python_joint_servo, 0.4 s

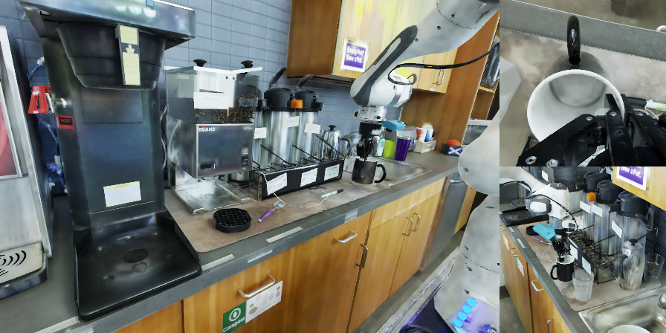R joints -21 0 -13 -131 2 131 -44, 430 -284 277, 2 2 -100, -16 99 1, 7. Camera -17 631 504, 75 -60 -27, -61 -79 5
arm.servo_j([-0.359, -0.008, -0.230, -2.286, 0.032, 2.288, -0.776])
arm.gripper.move(0.007)

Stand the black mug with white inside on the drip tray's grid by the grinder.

arm.servo_j([-0.355, -0.022, -0.231, -2.271, 0.005, 2.246, -0.758])
arm.gripper.move(0.000)
